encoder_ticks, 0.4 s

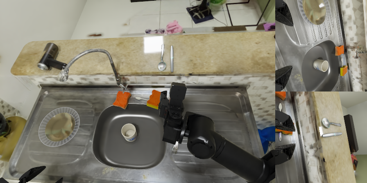R joints -52 -22 58 -104 -87 19 -78, 604 -18 304, 85 0 -53, -9 -99 -14, 30. L joints 34 8 60 -140 2 45 -76, 266 445 238, 75 -31 -59, -38 -93 1, 92. Camera 176 1 979, 54 16 -83, 9 -99 -13
1453,1794,2711,860,1053,2266,1164,30,2431,2139,2733,459,2066,2559,1184,92

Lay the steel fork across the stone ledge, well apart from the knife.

1660,1828,2672,757,1170,2273,1024,30,2431,2139,2733,459,2066,2559,1184,92
